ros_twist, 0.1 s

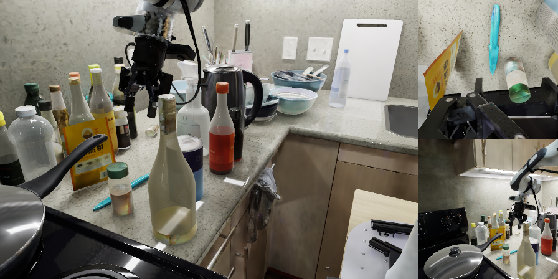R 615 -49 191, 4 34 -94, -100 10 0, 70. Camera 159 469 422, 43 -81 -41, -88 -47 0

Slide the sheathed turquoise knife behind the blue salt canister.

twist: {linear: {x: 0.000, y: 0.000, z: 0.000}, angular: {x: 0.00, y: 0.00, z: 0.00}}
gripper: {position: 0.071}
